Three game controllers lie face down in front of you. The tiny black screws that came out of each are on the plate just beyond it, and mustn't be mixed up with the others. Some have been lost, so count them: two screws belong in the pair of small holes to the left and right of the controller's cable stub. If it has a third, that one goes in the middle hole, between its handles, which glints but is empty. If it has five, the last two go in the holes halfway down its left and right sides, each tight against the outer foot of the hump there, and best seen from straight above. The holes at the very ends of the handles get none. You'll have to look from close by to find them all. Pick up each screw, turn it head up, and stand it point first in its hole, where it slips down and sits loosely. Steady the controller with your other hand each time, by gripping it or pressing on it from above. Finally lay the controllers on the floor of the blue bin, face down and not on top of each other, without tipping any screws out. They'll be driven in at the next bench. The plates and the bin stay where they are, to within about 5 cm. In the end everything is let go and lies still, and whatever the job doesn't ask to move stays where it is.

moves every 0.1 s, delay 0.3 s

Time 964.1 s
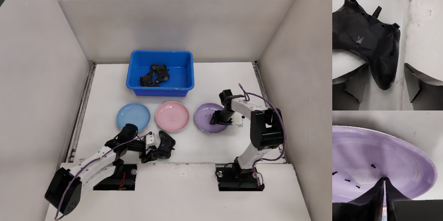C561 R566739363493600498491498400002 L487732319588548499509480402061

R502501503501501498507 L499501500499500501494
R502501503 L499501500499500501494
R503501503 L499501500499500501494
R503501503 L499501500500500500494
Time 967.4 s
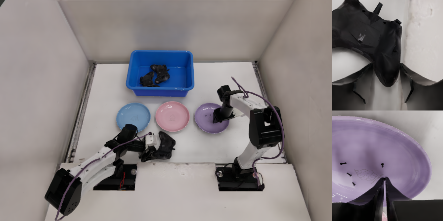C561 R570736364508600500529498404002 L487733319588548499510480403046

R487482509508437499500
R485480512511434500500
R481478513514432502500
R477476512517430503500
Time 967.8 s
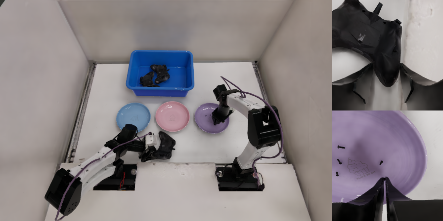C561 R571735362514599504569493428002 L487733319588548499510480403046

R471475507518431505500
R466475506518432507500
R458476502518433511500
R453476499517433514500
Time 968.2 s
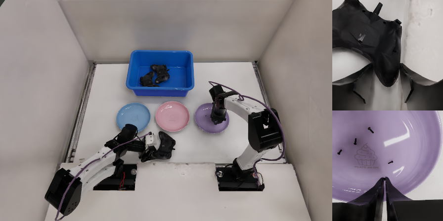C561 R570734364513598516595493470002 L487733319588548499510479403046

R447475495517433517500
R443473493517433519500
R438471489516433523500
R435470484514433525500
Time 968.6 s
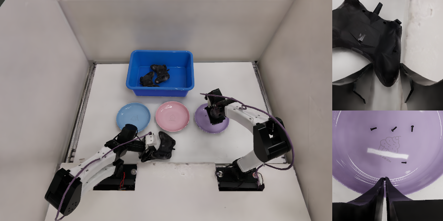C561 R565732362498595530596493526002 L487733319588548499510479403046

R432469479513433528500
R429467475511433530500
R428466471509435533500
R428463469507436534500
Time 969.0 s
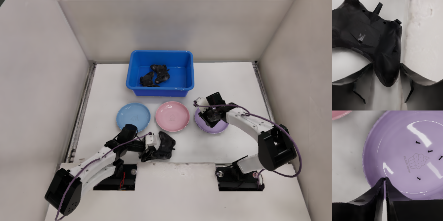C561 R553729359469590529565498576002 L487733319588548499510479403046

R430462469504440534500
R432461470501443534500
R438460471498448533500
R443460469495452532500
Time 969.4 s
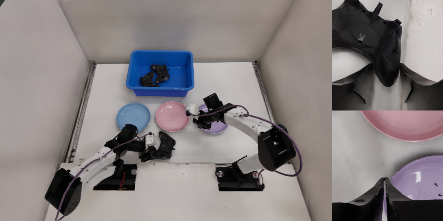C561 R539726353443582508518502598002 L487733319588548499510479403046

R449459467492456532500
R453458463489459532500
R449453462485462536500
R444447463481464539500
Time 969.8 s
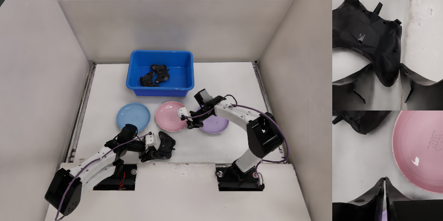C561 R526723349433571478474505596002 L487733319588548499510479403046

R439454473480474542500
R439463483479484543500
R455475487481494534500
R467480491484500525500
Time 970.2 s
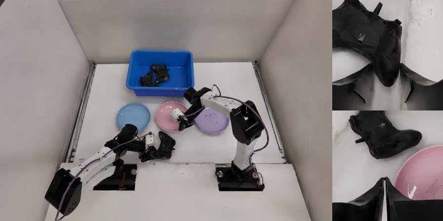C561 R514721345435555447440506580002 L487733319588548499510479403046

R477481494490502518500
R480480497494503516500
R481482497494504514500
R482484497494504513500
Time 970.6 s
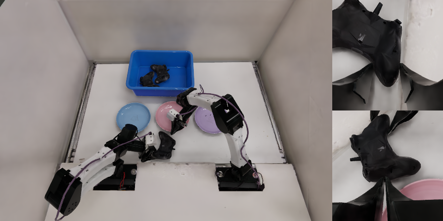C561 R505725342435535432429506571002 L487733319588548499510479403046

R482481497494504513500
R483479496494504512500
R483476496494504512500
R483475496494504512500
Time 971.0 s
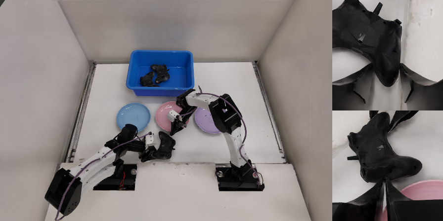C561 R505728341435534432429505570002 L487733319588548499510479403046

R483474496494505512500
R484474496494505512500
R484475497494505512500
R486477499494504511500
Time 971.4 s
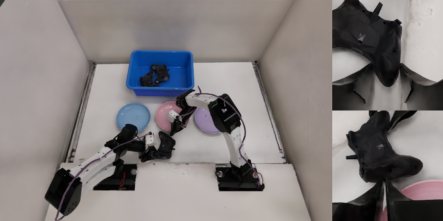C561 R505729341436534431429506570002 L487733319588548499510479403046

R489479500495504510500
R492481501496504508500
R492484502497504506500
R493485502497503505500
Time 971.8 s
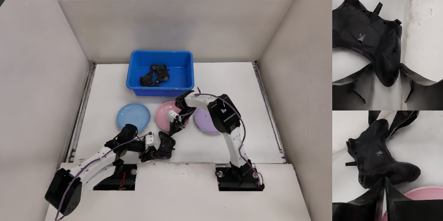C561 R503727340434529431429504570002 L487733319588548499510479403046

R494487502498503504500
R496489502499502503500
R497491502
R498493502
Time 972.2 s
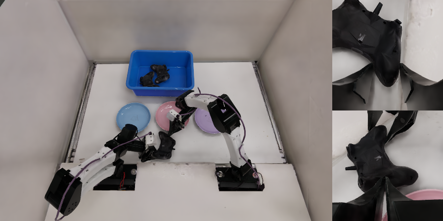C561 R502725340431525432430503571002 L487733319588548499510479403046

R499495502
R500496502
hold
hold
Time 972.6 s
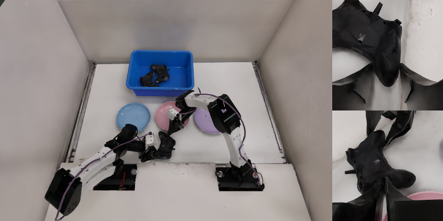C561 R501724340430523432431503572002 L487733319588548499510479403046

R501502500
R501502500
R501502500
R501502500
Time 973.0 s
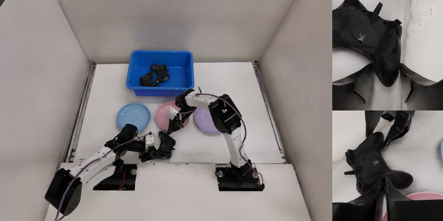C561 R500722341430523433431501572002 L487733319588548499510479403046

R501502500
R501502500
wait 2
R501503500
R500505501
R500507501
R500509501
R500512501
R500514501
R500516501
R500518500
R501517500
R501517499
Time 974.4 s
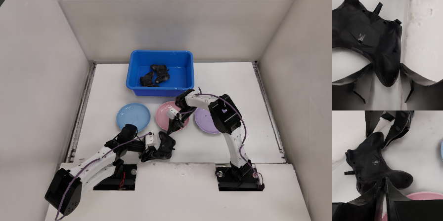C561 R500722341430523433431501572002 L487733319588548499510479403046

R502517498
R502516498
R502516498
R502516498
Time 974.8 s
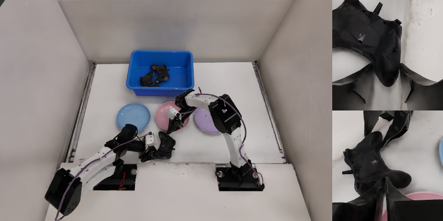C561 R500723341429523433431499572002 L487733319588548499510479403046

R502516498
R502514498
R502508498
R501502499
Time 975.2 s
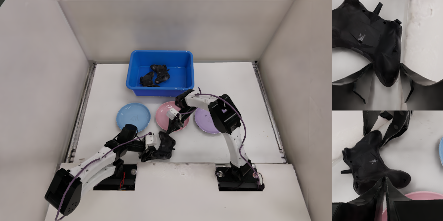C561 R500723341429523433431499573002 L487733319588548499510479403046

hold
hold
R500499500500500500514
R500499500500500500507
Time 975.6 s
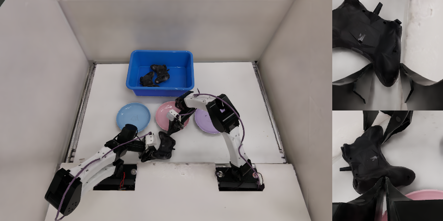C561 R500727341430523433431502572002 L487733319588548499510479403046

hold
R501499498
R501498498
R501498498
R501498499
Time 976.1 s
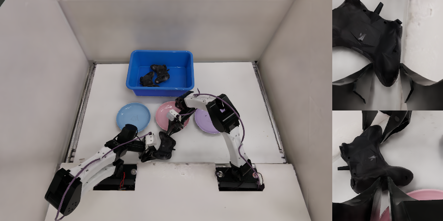C561 R500727341429523433431501573009 L487733319588548499510479403046

R501493499
R501488500
R503479501
R505470502499499498500
R515471509506498492500
R524473518513497487500
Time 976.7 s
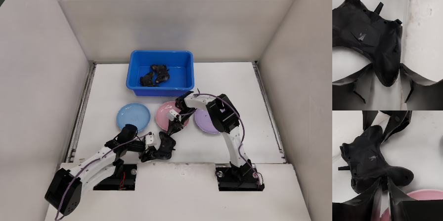C561 R500727341430523433431501573008 L487733319588548499510479403046

R544480531526496478506
R559486544536496471506
R568492553542496467508
R570497557545496466500
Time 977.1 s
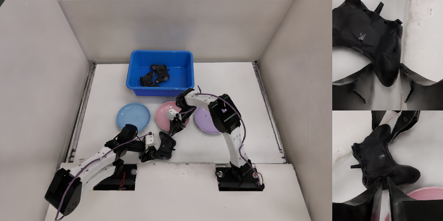C561 R505724340436532430429508570008 L487733318588548499510479403046

R570502562547495465506
R572505567550495465500
R572505568550496465505
R572504568550498466500
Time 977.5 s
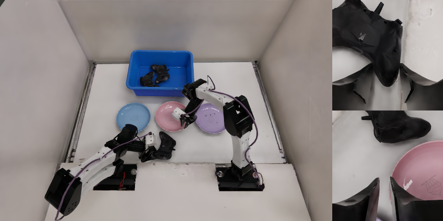C561 R523721351455570445427506568017 L487733319588548499510479403046

R567504566549499469500
R563505564548499472500
R548510550537499481500
R534513538527499489500
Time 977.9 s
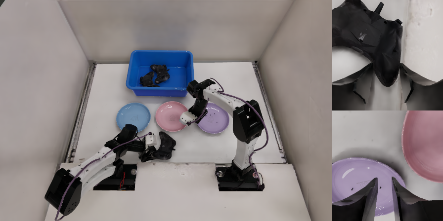C561 R540724363483595474424504565022 L487733319588548499510479403046

R521513526516499495500
R516513517509500498500
R509504516507500500500
R504499515506499501500
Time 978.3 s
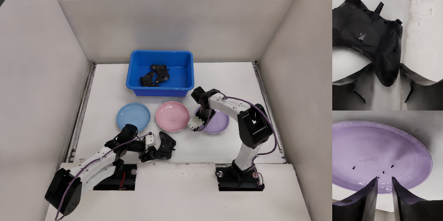C561 R558732371508600503424504565022 L487733319588548499510479403046

R501496515506499501500
R500495514505499501500
R501495513505499501500
R501495512504499501500
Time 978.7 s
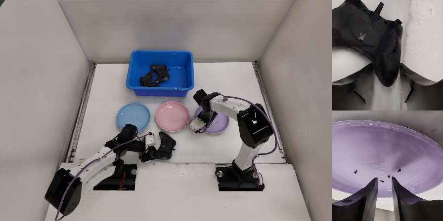C561 R561735371510599505424504565022 L487733319588548499510479403046

R501496511504499501500
R500496509503500501500
R499496507
R498496504
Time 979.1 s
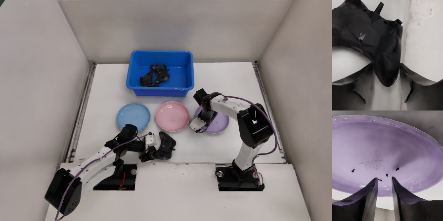C561 R561735373510599507424503565022 L487733319588548499510479403046

R498497503
R498497503
R498497502
R499498502
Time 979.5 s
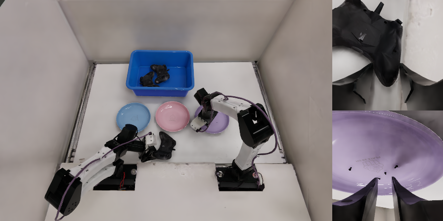C561 R562735374509599508424502564022 L487733319588548499510479403046

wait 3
R502503502501499500500
R503506504
R504508505
R505510503
R504512500
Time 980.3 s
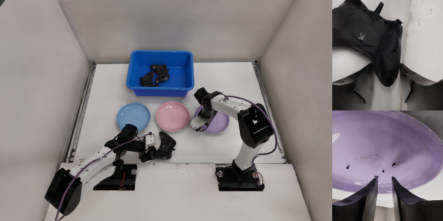C561 R561734375509599510424501564022 L487733319588548499510479403046

R503514497
R503516495497499498500
R503518493497499498500
R505520491496499498500
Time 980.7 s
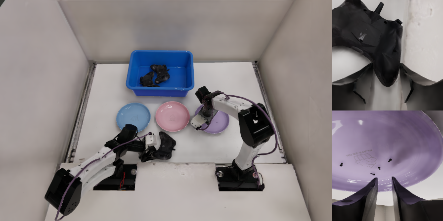C561 R562734377507599512424498565022 L487733319588548499510479403046

R506522489495499497500
R505521489495499497500
R505519490495500497500
R505517491495500497500
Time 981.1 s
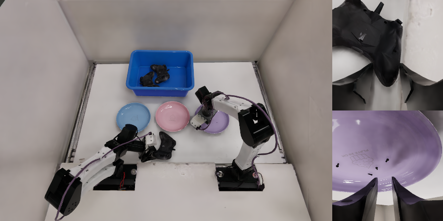C561 R561735378507599514423496564022 L487733319588548499510479403046

R505516491495500497500
R505515490495500497500
R505515490495500498500
R504513491496500498500
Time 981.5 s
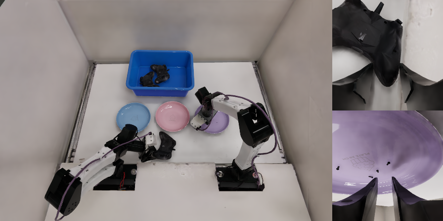C561 R562736378507599514423497564022 L487733319588548499510479403046

R503509493497500499500
R501504498
R500502499
R500502499
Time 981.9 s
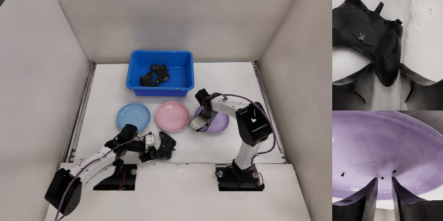C561 R563739376509599510423500564022 L487733319588548499510479403046

R500502499
R500502499
R500502499
R500502499
hold
R500502499
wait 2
R500502499500500500495
R500501499500500500495
R501502499500500500495
R501502497499500499495
R502502497499500499495
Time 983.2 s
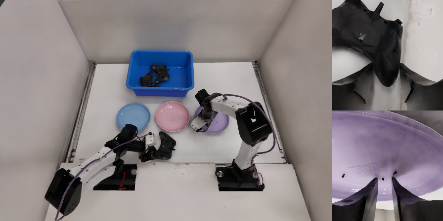C561 R563739376509599510423500564020 L487733319588548499510479403046

R502502497498500499495
R502502496498500499495
R502502496498500499495
R501501496498500499495
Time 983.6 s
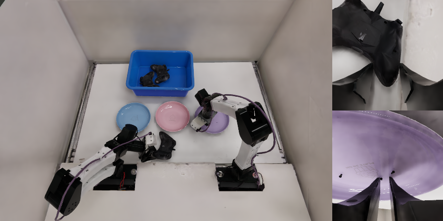C561 R562739377508599511423499564014 L487733319588548499510479403046

R501501496498500499495
R502501496498500499495
R502501495
R502501495
